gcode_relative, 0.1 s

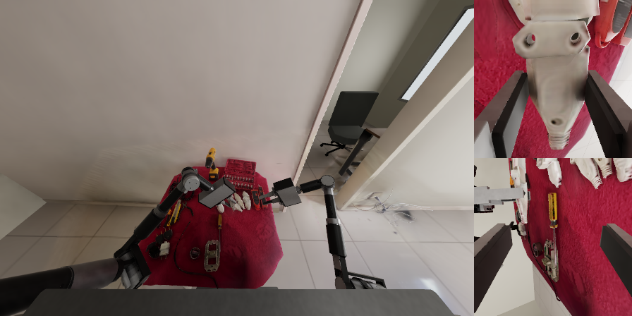R 517 -133 136, 0 87 -49, 0 -49 -87, 49. L 518 29 104, 7 -55 -83, 24 -80 55, 29. Base. Camera 139 1 718, 77 0 -63, 0 -100 0

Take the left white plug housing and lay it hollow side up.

T1 G91 G1 X4.3 Y10.6 Z2.0 A3.5 B0.4 C0.0 S49.8
T2 G91 G1 X-0.2 Y-2.3 Z4.6 A-5.4 B-0.9 C-1.2 S0.0
